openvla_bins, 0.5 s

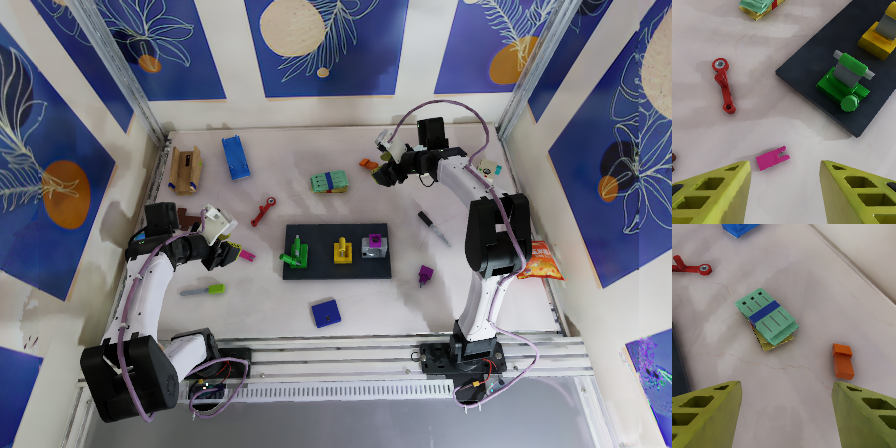R 119 -160 1015, -67 -5 74, 49 -78 39, 53. L -257 45 913, 54 -7 84, 68 63 -39, 41. Camera 949, -2 -51 -86

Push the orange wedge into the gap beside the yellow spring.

145 123 183 133 125 152 145 128 128 128 128 128 128 115
